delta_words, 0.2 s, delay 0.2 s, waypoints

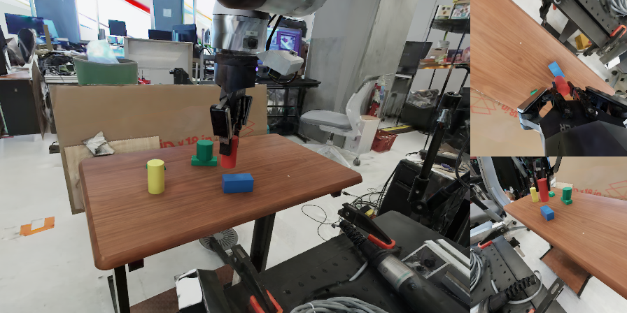R 4 179 458, 0 100 1, -35 1 -94, 30. Camera 274, 3 40 91, 100 -9 0

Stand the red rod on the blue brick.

R right 23 down 18 near 2 tipnear 1 cw 3 close 30
